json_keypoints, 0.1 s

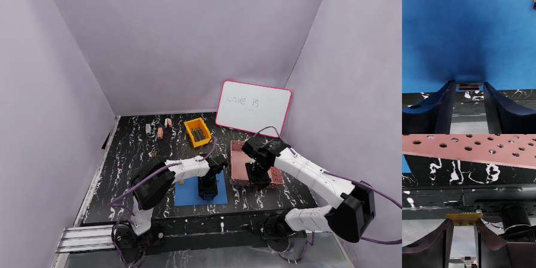R 144 -190 132, 0 -1 -100, 1 -100 1, 25. L 156 12 20, -2 -3 -100, 0 -100 3, 33. Camera -124 68 826, 64 -4 -76, -5 -100 1
{"right": {"points": [143.4, -189.1, 252.3, 143.5, -167.5, 132.2, 144.0, -212.6, 132.5]}, "left": {"points": [158.6, 14.6, 140.0, 155.6, -14.8, 20.8, 155.7, 37.8, 19.4]}}

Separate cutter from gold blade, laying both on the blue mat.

{"right": {"points": [143.4, -189.0, 252.3, 143.6, -180.0, 132.3, 143.9, -200.0, 132.4]}, "left": {"points": [155.4, 13.8, 133.4, 153.6, 4.9, 13.3, 153.8, 24.9, 13.5]}}
